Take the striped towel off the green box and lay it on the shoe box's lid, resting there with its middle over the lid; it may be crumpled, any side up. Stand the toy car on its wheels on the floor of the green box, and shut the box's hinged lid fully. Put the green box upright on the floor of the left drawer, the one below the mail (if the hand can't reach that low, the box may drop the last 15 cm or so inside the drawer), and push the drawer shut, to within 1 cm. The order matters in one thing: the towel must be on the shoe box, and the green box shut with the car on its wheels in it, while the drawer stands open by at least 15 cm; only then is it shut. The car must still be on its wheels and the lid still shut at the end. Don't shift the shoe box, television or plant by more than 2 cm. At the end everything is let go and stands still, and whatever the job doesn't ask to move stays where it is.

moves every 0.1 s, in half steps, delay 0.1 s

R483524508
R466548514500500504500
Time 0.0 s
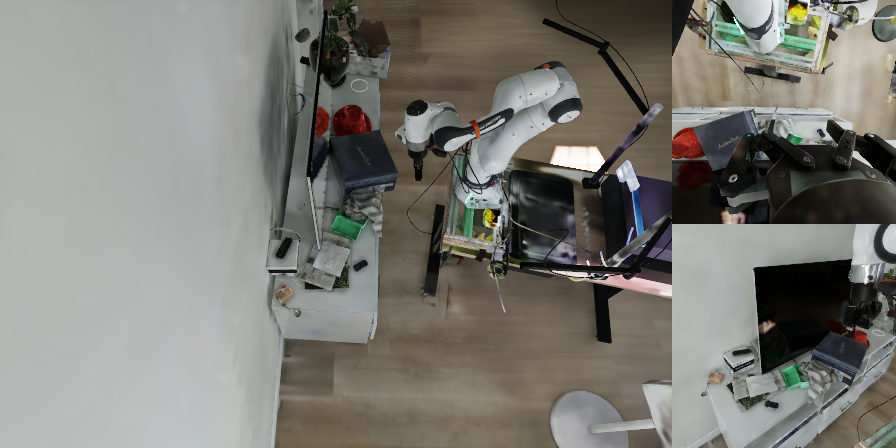C560 R582846508517599498494499400088e687759526

R453568521
R444580528502500504500
R442584534502500504500
R440582533501498506500
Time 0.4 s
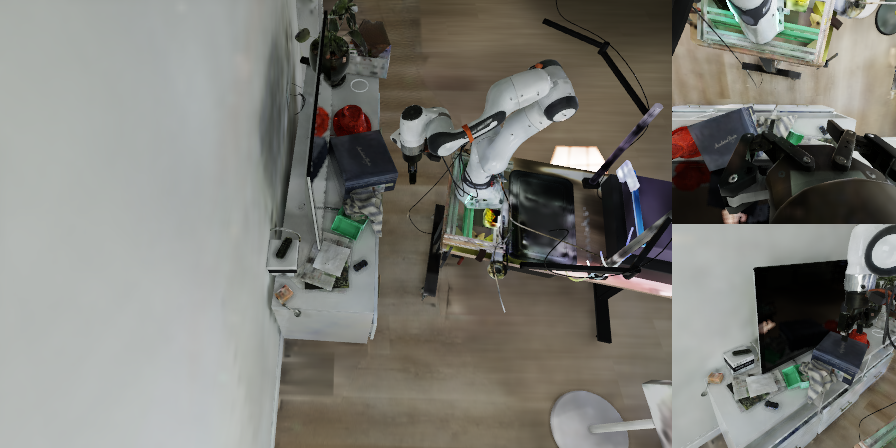C560 R576855509515599498492499400088e681756526

R440582533501498506500
R440580533503498506500
R440578533503498506500
R440580533504498504500
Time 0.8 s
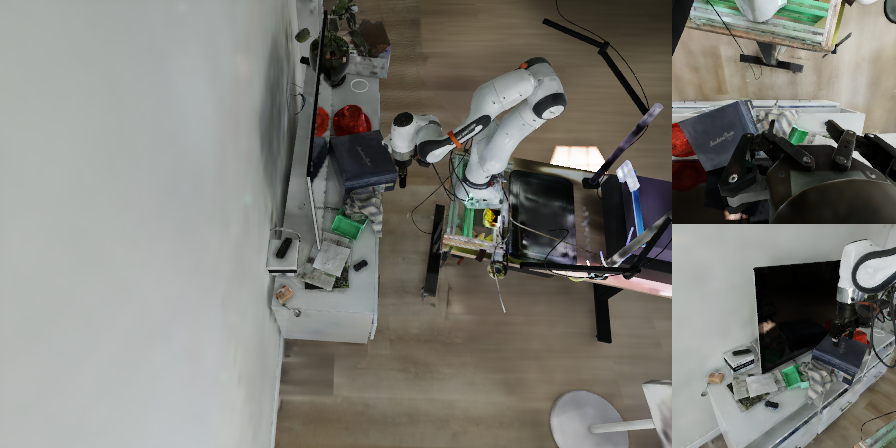C560 R569865512512599498492499400088e672754526

R438582533502496504500
R440580533502496504500
R438580531501496506500
R436580531501498506500
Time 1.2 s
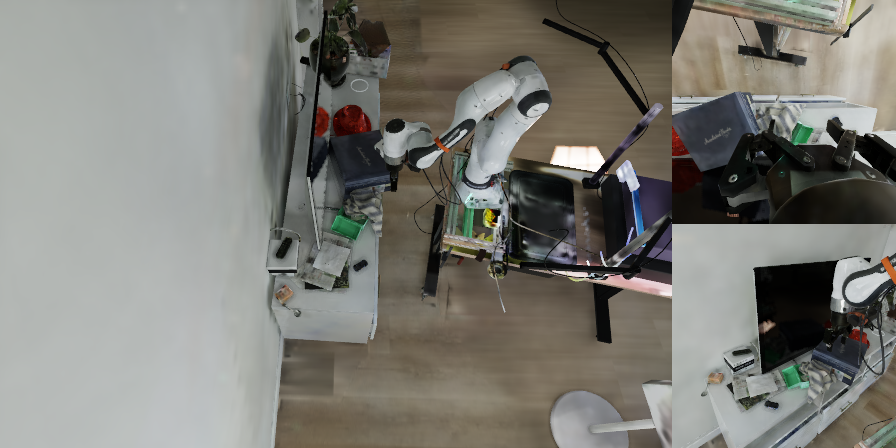C560 R561878517509600498492499400088e657752526

R434578529501498506500
R432578530502498504500
R428578530502498504500
R428578528502498504500
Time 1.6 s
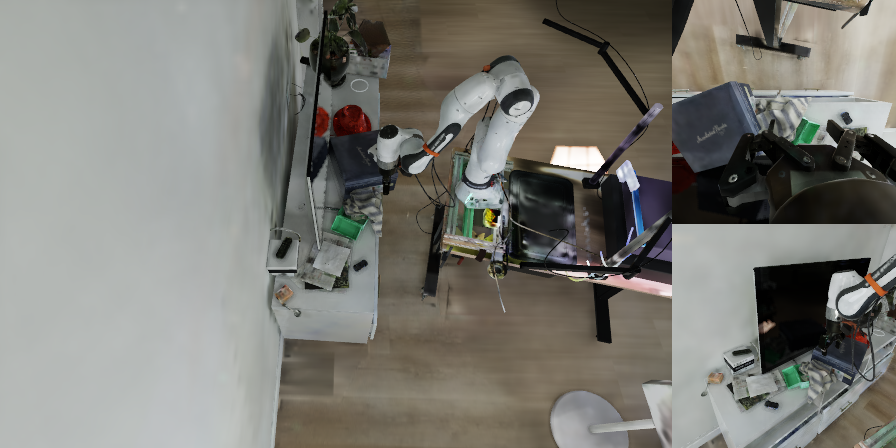C560 R554890520506600499492500400088e643753527

R426580528501500506500
R428582528501500506500
R430578528501502506500
R445558522
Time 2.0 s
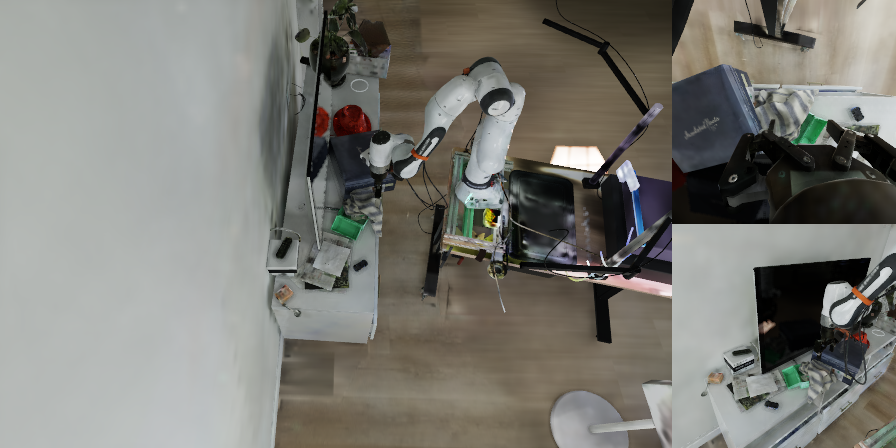C560 R546901524504600499493500400088e629756530

R449550520
R454540517
R456534517502502504500
R460530518502504504500
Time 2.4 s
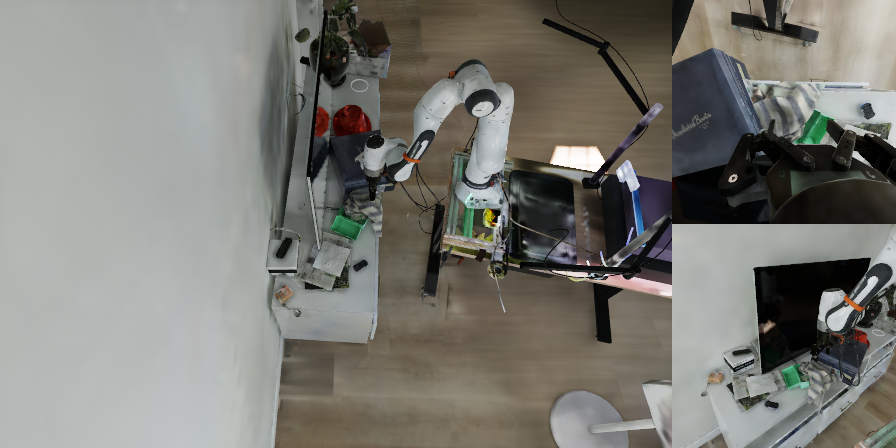C560 R541909525503600499494499400088e619760532

R466526516502504504500
R470522515502504504500
R472518513
R472516513
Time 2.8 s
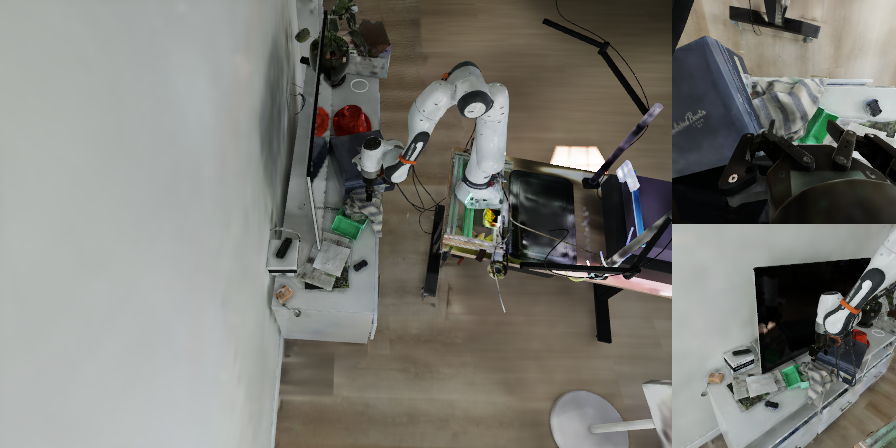C560 R538913527502600499493499400088e614762533

R474516513
R474516513
R479512512
R481506510
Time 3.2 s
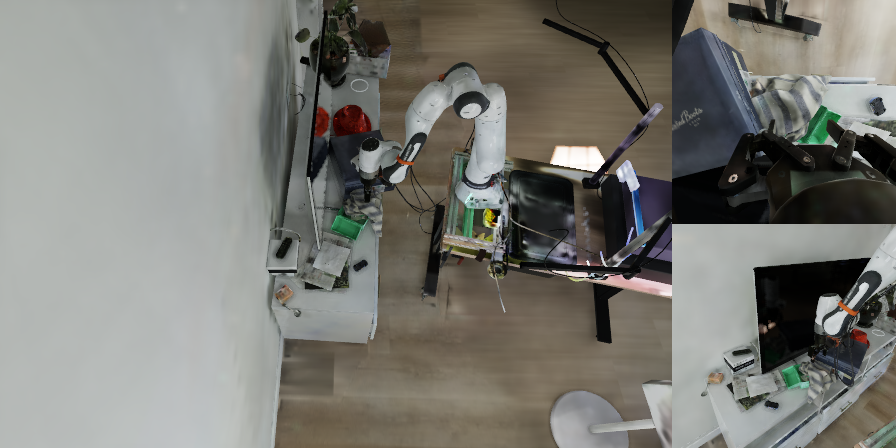C560 R536915527502600499493499400088e611764534

R485502508
R485500508
R487498509
R487498509
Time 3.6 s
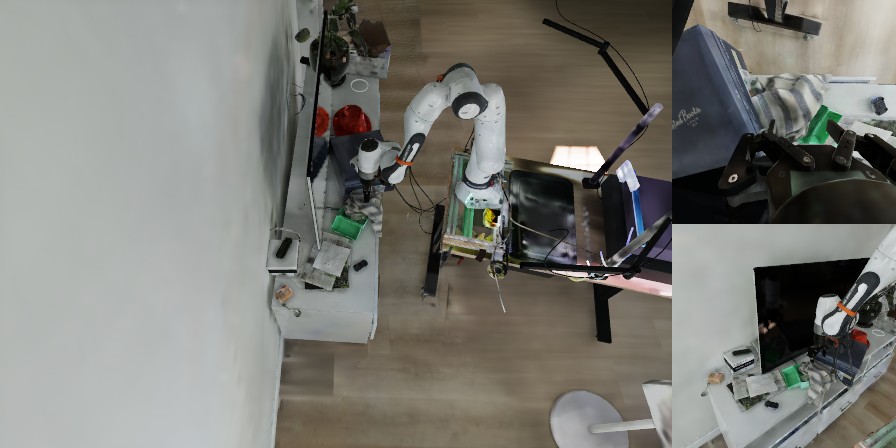C560 R535916527502600499493499400088e610764534

R489500507
R493500505
R498502504
R500500502
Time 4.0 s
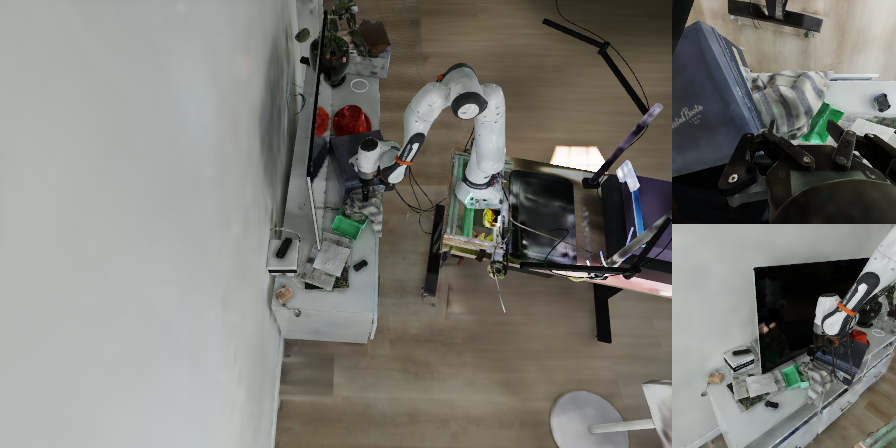C560 R534916528501600500492500400088e610765534

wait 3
R498526496
R497554494
R495580489
R493596487
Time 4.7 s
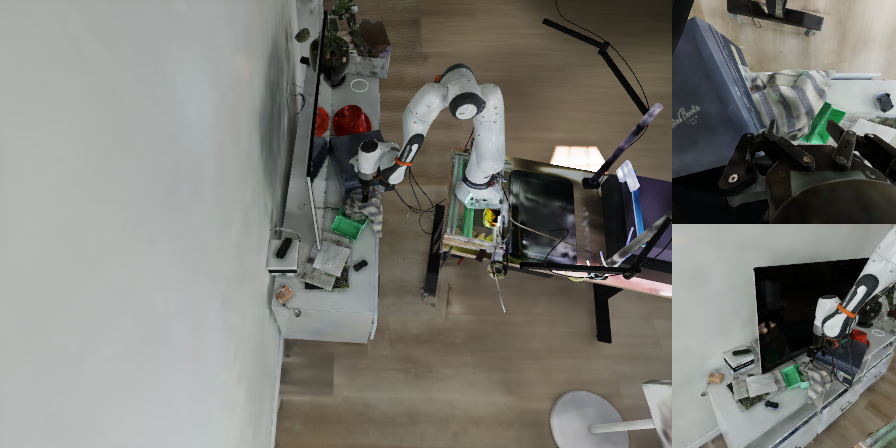C560 R534919528501600500492500400088e608766535

R490604485
R486602484
R487574486
R489544491
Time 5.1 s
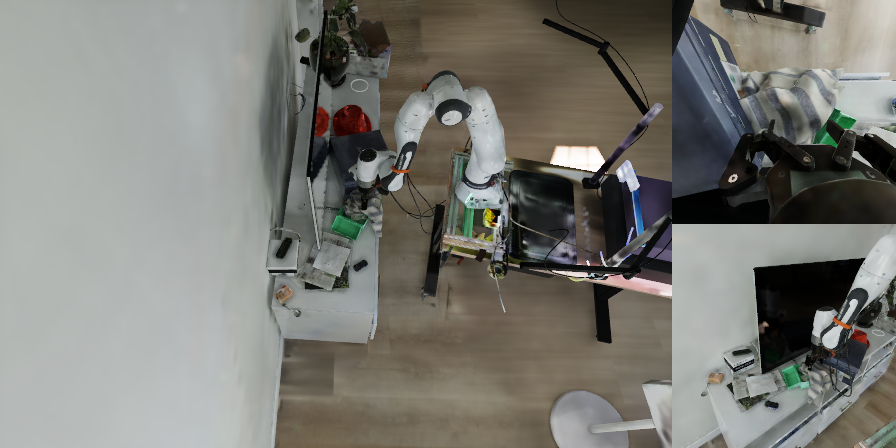C560 R533933527501600499492499400088e598774535

R491518495
R500508500
R504506500502498500460
R506506499502498500460
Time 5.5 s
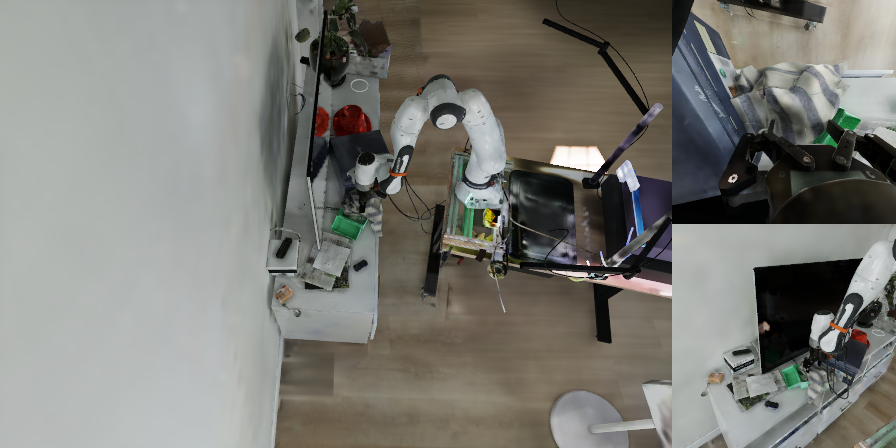C560 R531936526500600499492499400087e595777535

R506506499502500500460
R511508507502500498460
R517510512502500496460
R518514518502500496460
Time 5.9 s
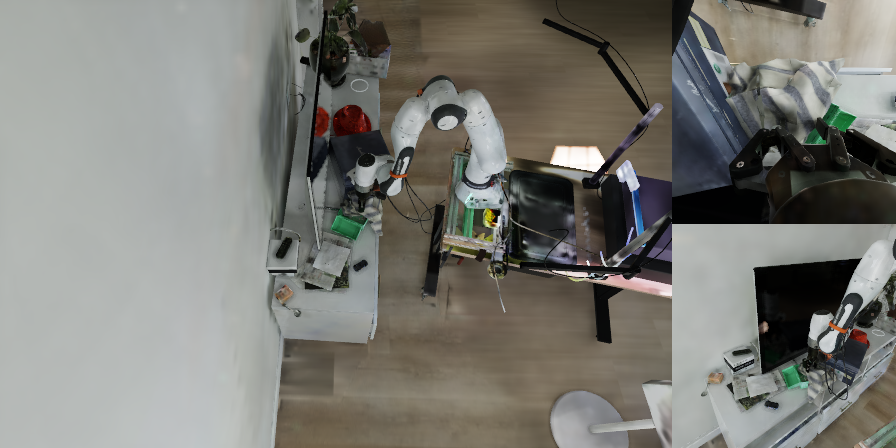C560 R530934524498600499492499400052e595777533

R524516521501502494460
R526518519501502494463
R528520519501502492473
R528520519501502492481
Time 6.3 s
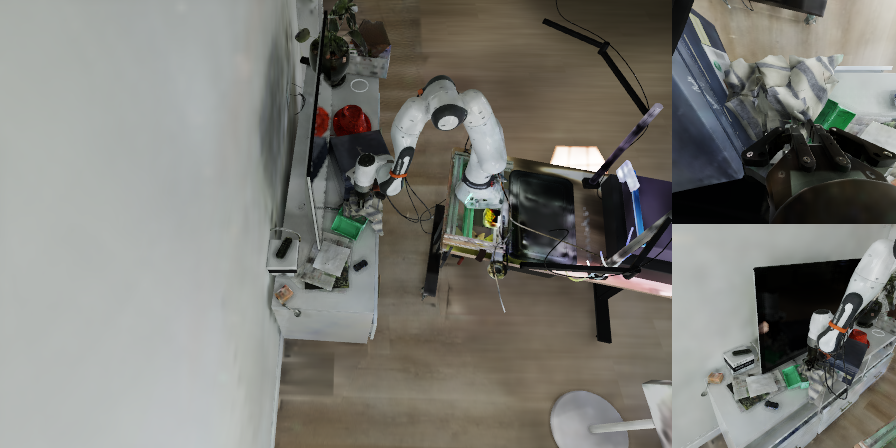C560 R529934524497600500493499400019e595777533

R528520519501502492481
R528520517501500492481
R528520517501500492490
R528520517501500492490
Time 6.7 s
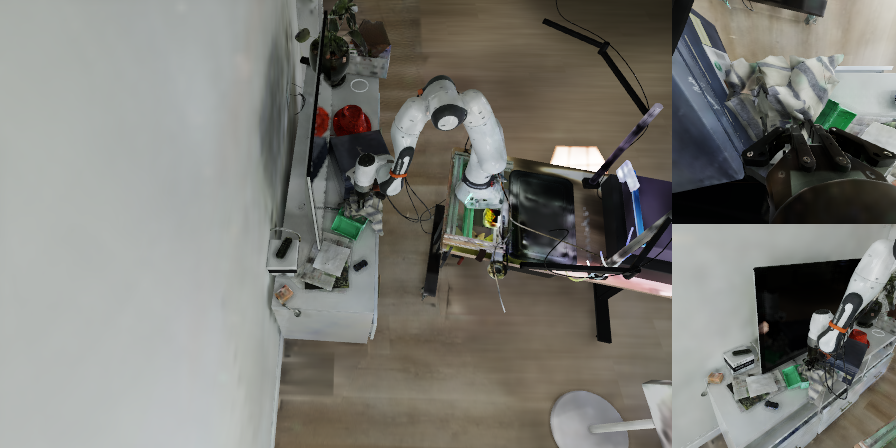C560 R529934524497600500492500400019e595777533

R526520515501500492490
R526520515501500492490
R526482515501500492490
R526444515501500492490
R528406515501500492490
R526372515501500494490
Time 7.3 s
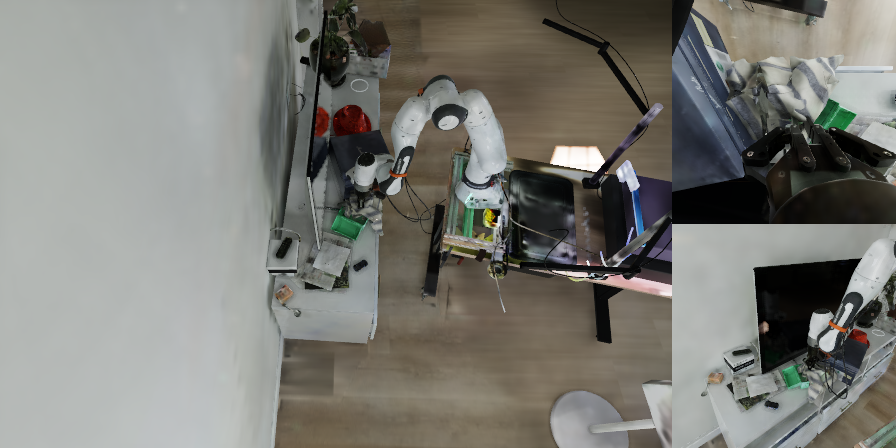C560 R529933524498600500492500400019e596776533

R529348513
R531338510
R531332510496498496486
R531332510496496498487
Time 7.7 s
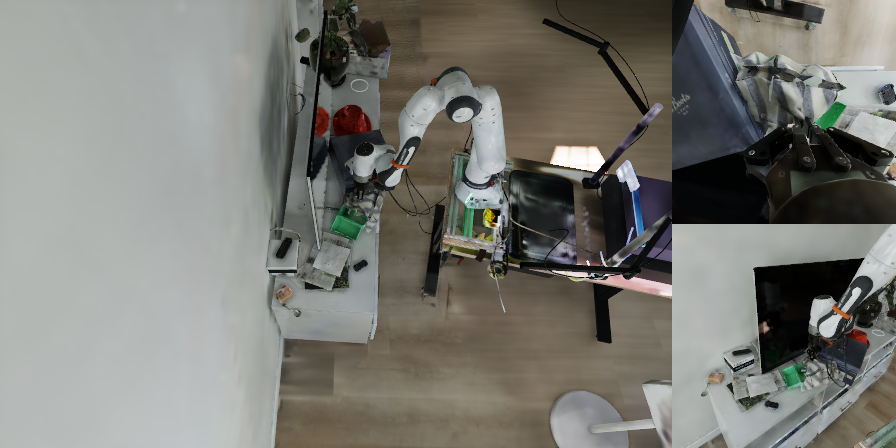C560 R528915527499600502491502400013e608766533

R528330515496496498487
R526330519
R524330523496496498490
R520330522496496498490
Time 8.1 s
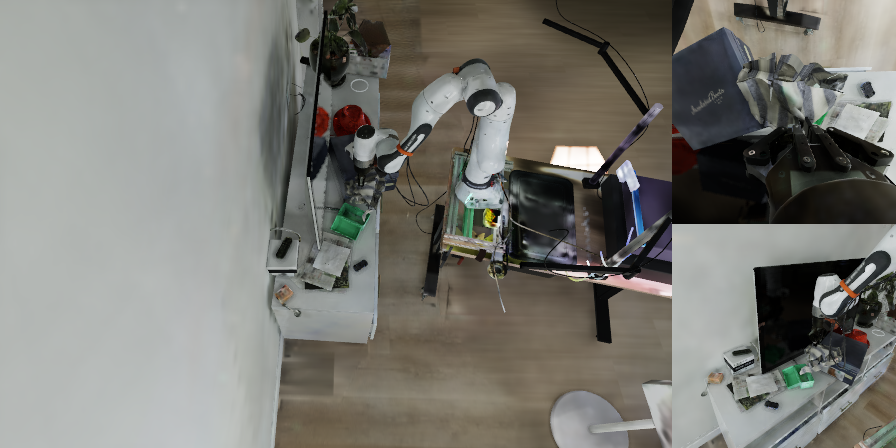C560 R528893530500600502490502401013e623758532

R514330522496494500490
R510332521494494499490
R513378512494494499490
R514424504494494497490
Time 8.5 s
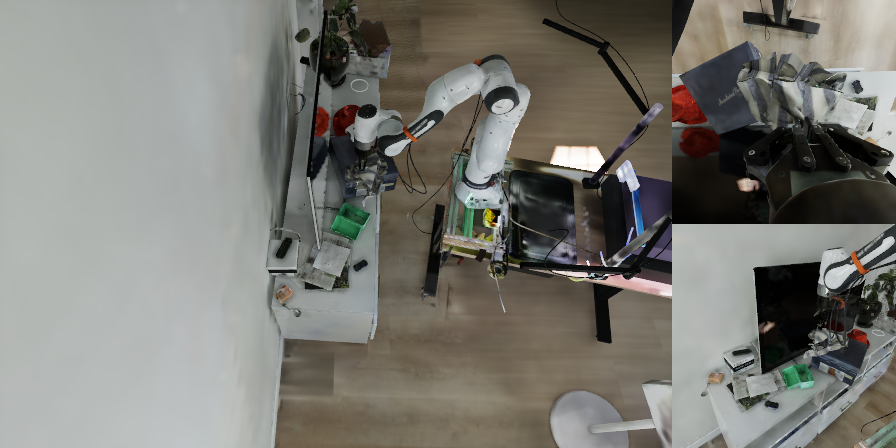C560 R528870534499600503490503401013e636754530

R515466496494494497490
R515488492492494497490
R513492491492494497490
R513492491492494497490
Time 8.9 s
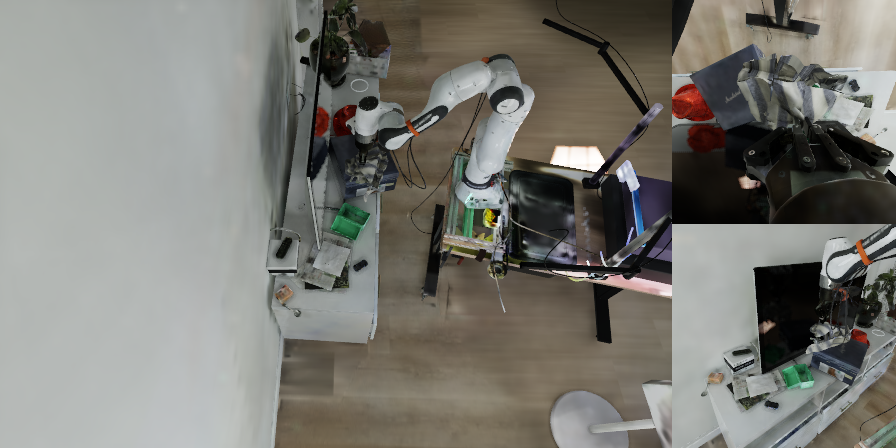C560 R528864535499600503490503401013e639753530

R511492493494496497490
R507490495
R505490494
R502490496
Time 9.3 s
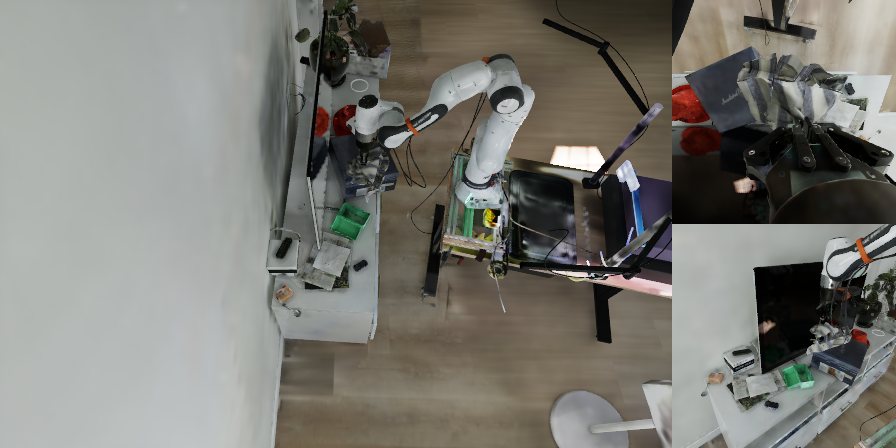C560 R529864534501600500491500400013e640753530

R500494498
hold
hold
hold
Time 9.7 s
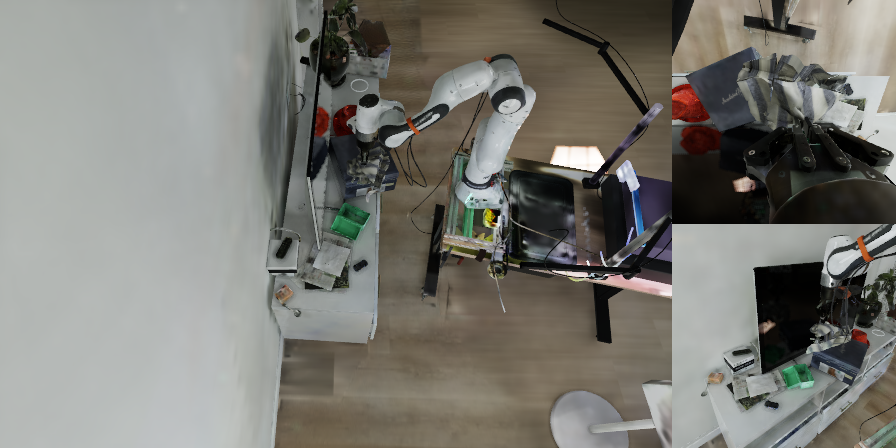C560 R530863534500600500492500400013e641753530

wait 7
R499498530
R497494558
R497490582
R497486596
R495484600
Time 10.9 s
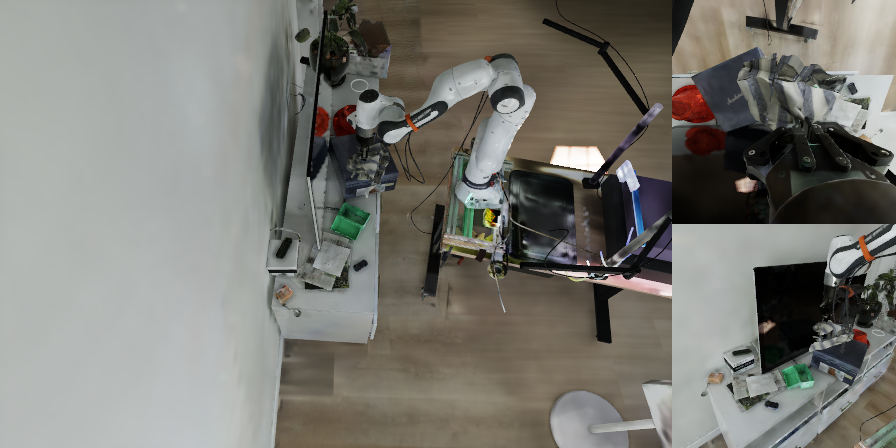C560 R530863541500600500491500400013e641753530

R493484596
R493486596
R491486598
R491488596
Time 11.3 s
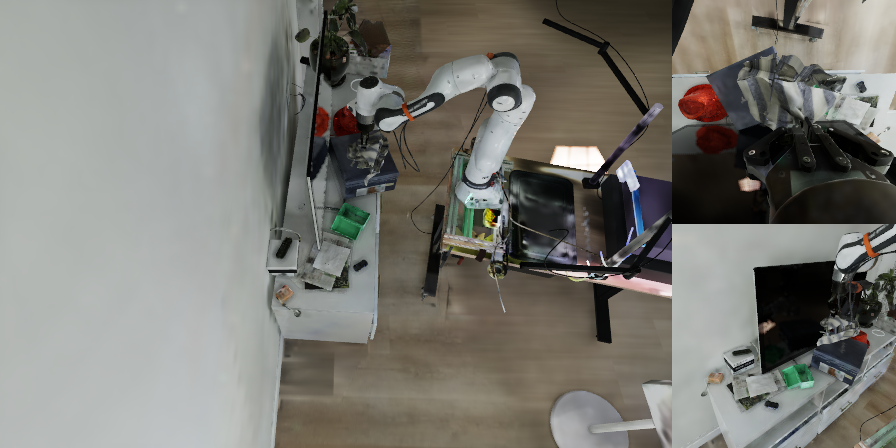C560 R530860554500600499490499400013e640753532

R489494599
R489502599
R490508591
R490530585
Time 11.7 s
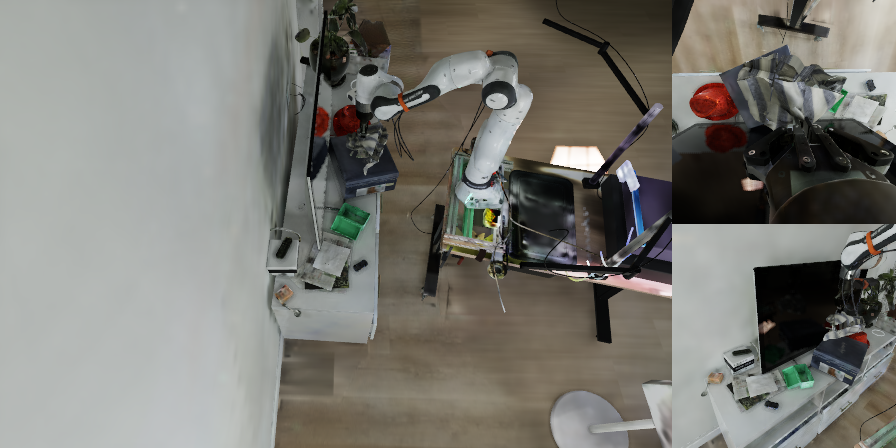C560 R530859569500600499490499400013e638753535

R489548579
R487548563
R482566550
R481578540504496502490
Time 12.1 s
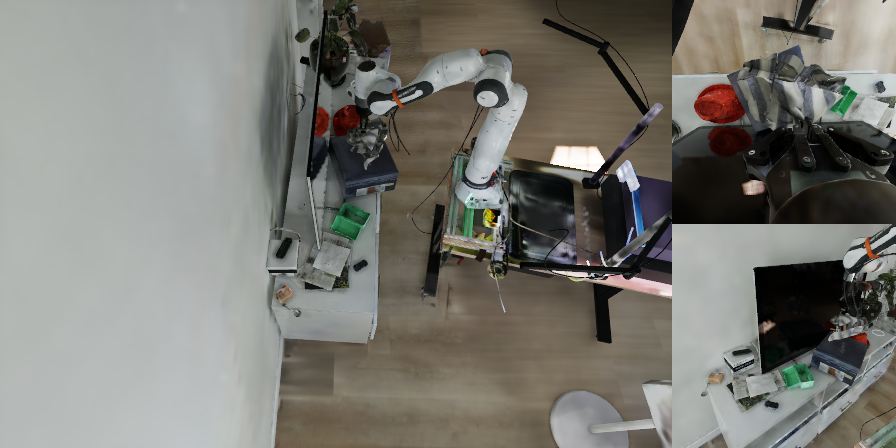C560 R531865579502600498490498400013e633755538

R482564530504496502490
R485574524504496502490
R488580521504498504490
R490562517504498504490
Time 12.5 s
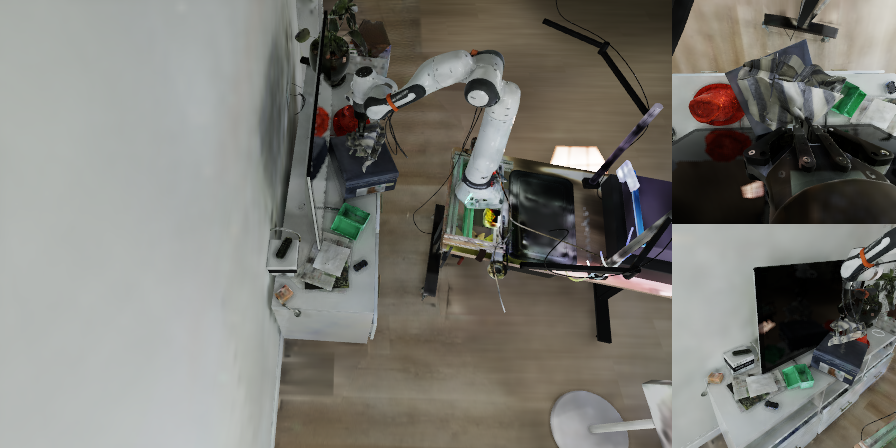C560 R529875582502600498491498400013e627757541

R492566515504498504490
R494562515504498504490
R494562515504498504490
R496546514504498504490
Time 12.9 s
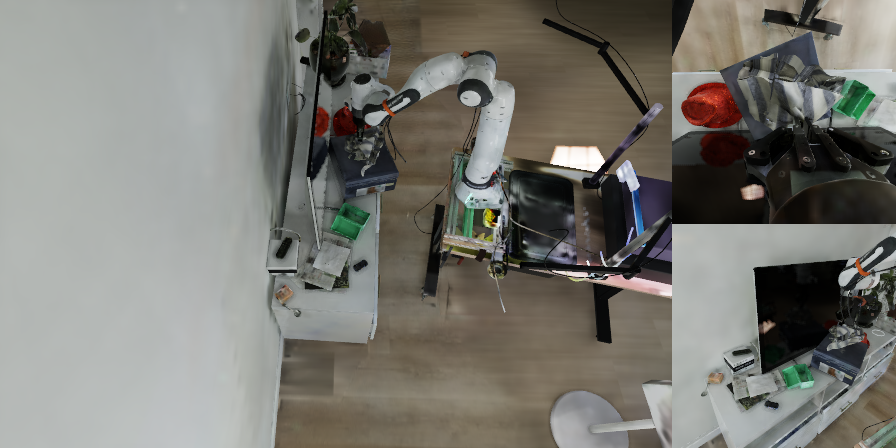C560 R529883583502600499491499400013e622759543

R497542512
R495534511504498504490
R497532510504498504490
R497530510504498504490
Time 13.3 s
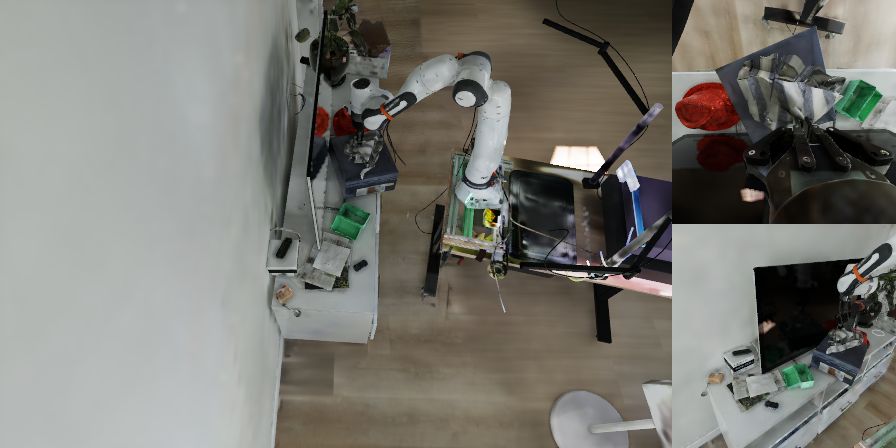C560 R528890584502600499491499400013e618761545

R497528510504498504490
R497526510504498504490
R497524510504498504490
R497524510504498504490
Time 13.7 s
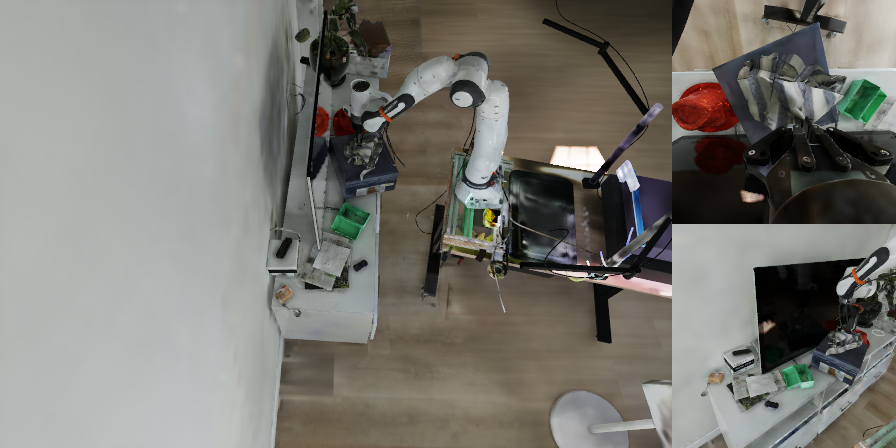C560 R528894585503600499491499400013e617762545

R497520508504498504490
R497516508504498504490
R497514508504498504490
R497512508504498504540
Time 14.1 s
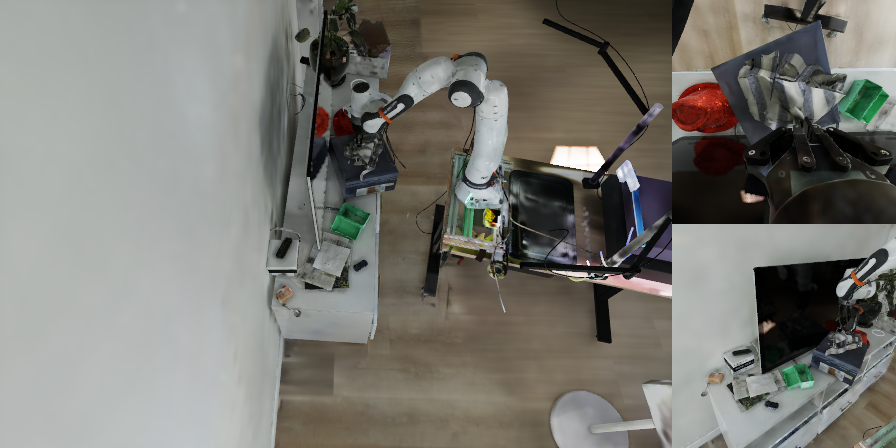C560 R528895585502600499491499400012e616763546

R499512508502498504540
R499512506502498504540
R502508502502498502540
R500500500500498502540
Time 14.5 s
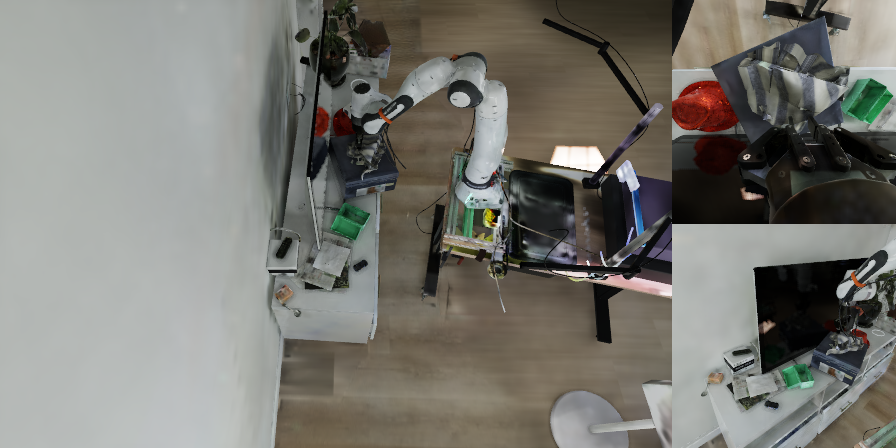C560 R528897586501600500492500400036e615763546

R500496498500500500540
R498494498500500500538
R498494496500500500529
R498494496500500500520
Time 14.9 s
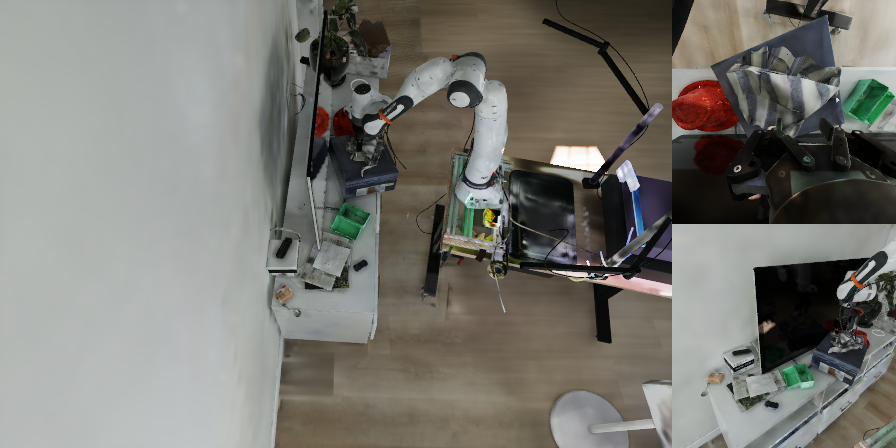C560 R528897586501600500492500400068e615763546

R498494498500500500511
R500494500
R500494500
R500494500
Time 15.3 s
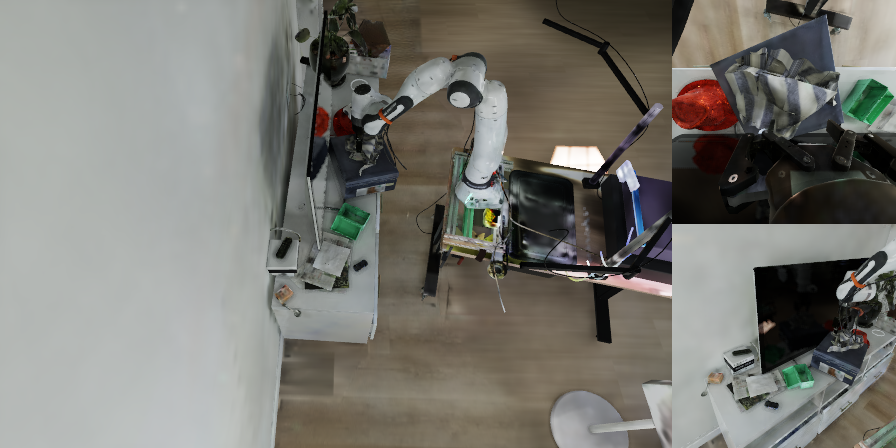C560 R528897586500600500492500400088e615763546

hold
hold
hold
hold
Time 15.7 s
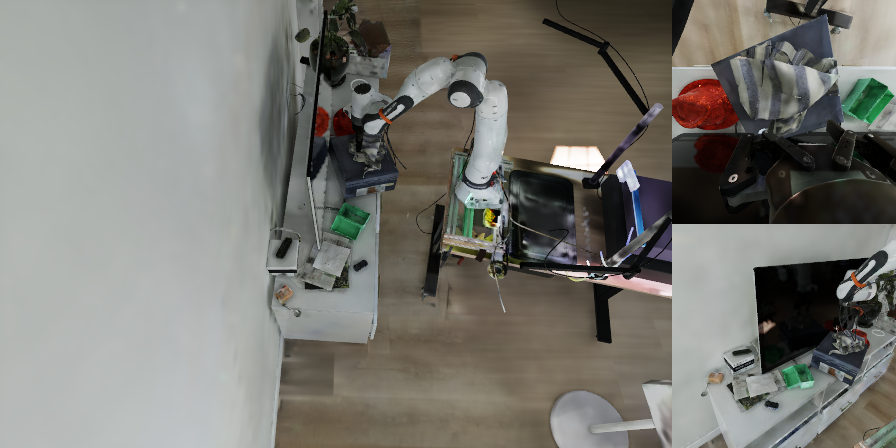C560 R528897586500600500492500400088e615763546

hold
hold
hold
hold
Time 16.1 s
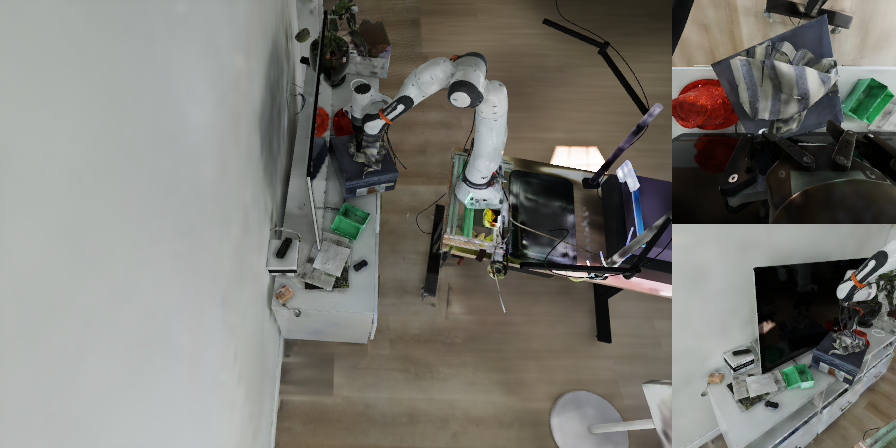C560 R528897586500600500492500400088e615763546

hold
hold
hold
hold
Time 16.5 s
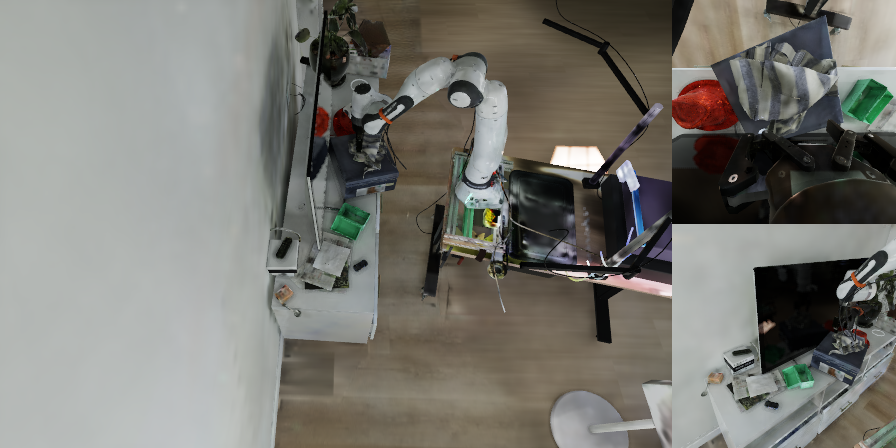C560 R528897586501600500492500400088e616762546

hold
R502454484
R503410470
R511382441500498500500
R518372415502494502500
R527416402504490502495
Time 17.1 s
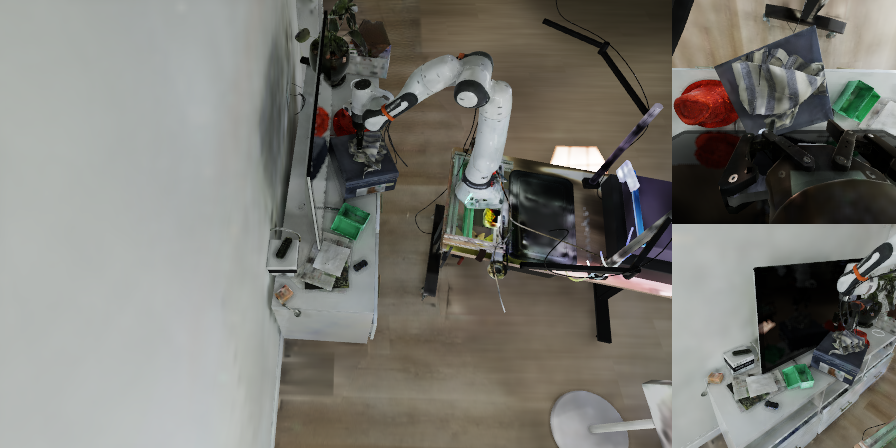C560 R528886581501600499494499400088e621760543

R538468400504486500495
R545510405504484498500
R538526436506488499500
R531534441506486499500
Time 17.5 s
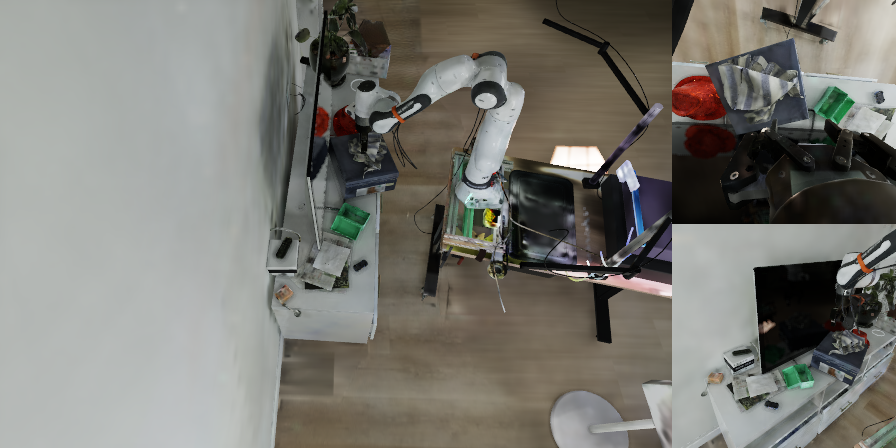C560 R531878565501600498501498400083e631755537

R525534440508486503500
R526538431508484503500
R521530444507486505500
R521530442507486505493
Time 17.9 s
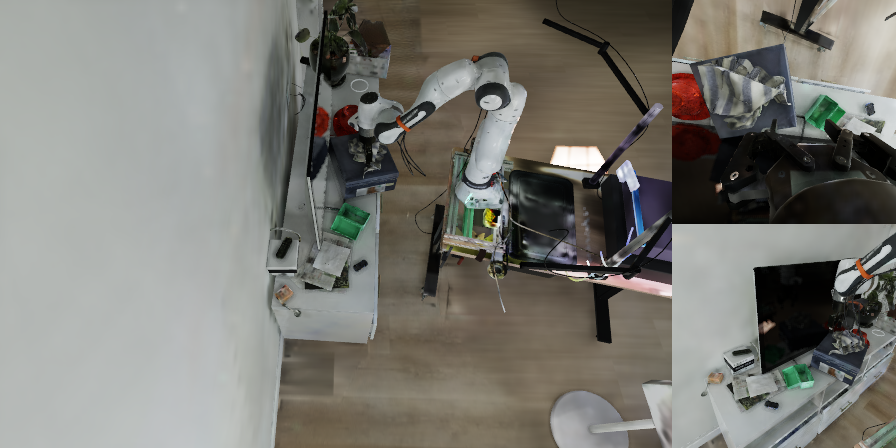C560 R535882556503600498508498400083e632755535

R521530440507484505493
R524534430509482505494
R519530444507486505500
R519530440507486505500
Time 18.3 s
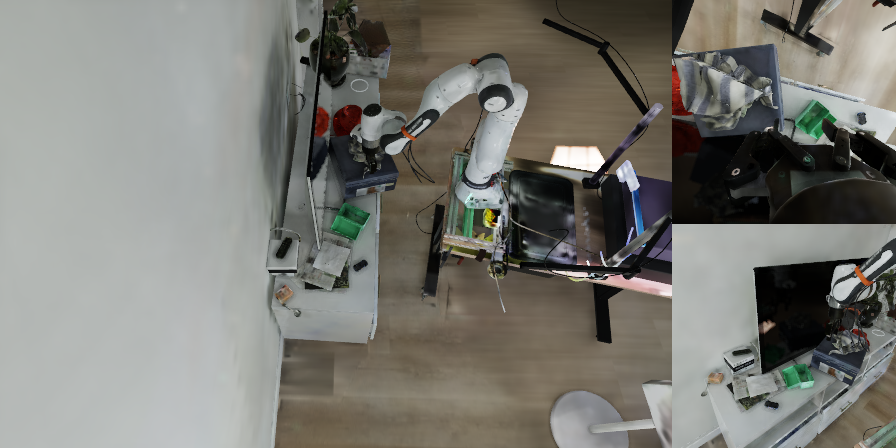C560 R539887544504600500517499402076e633754533

R519532438507486507500
R522534430507484507500
R519528444507486507500
R519530440506486505493
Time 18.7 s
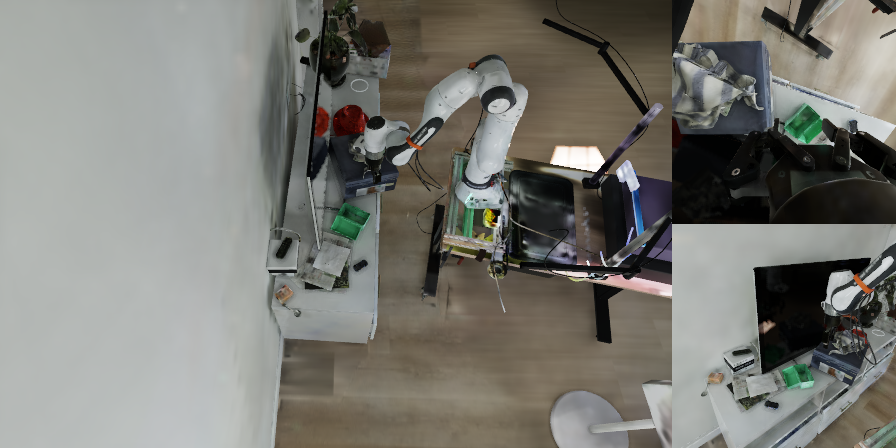C560 R542892534504600501525500403076e633754531

R517530438505484507493
R518536428505482507494
R513532439505486507500
R515536435506486505500
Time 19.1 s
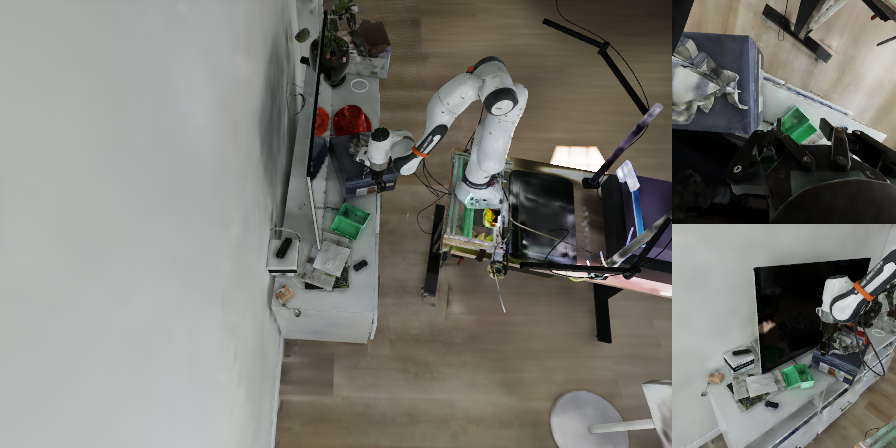C560 R546895524504600503533501406069e633755529

R514538433504484504500
R515544423504482504500
R509540437504486504500
R510542433502486504493
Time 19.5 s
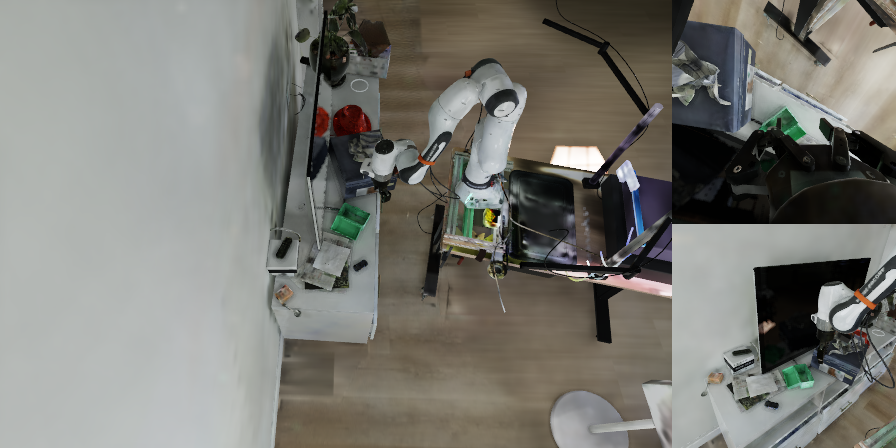C560 R549899514504600505540503409069e632755527

R510544427502484504493
R514546417502482504494
R512540431502486504500
R512542427502486504500
